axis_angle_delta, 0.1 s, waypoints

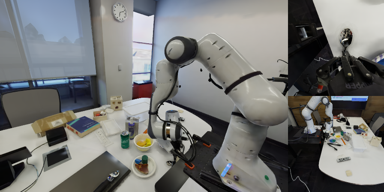R 263 -12 16, -18 -6 -98, 94 -29 -16, 10. Camera -1 556 657, 68 -65 -34, -68 -73 4

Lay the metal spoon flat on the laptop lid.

position: 0.7 0.7 2.0; rotation: 0.02 -0.75 0.67 0.3; gripper: 0.0
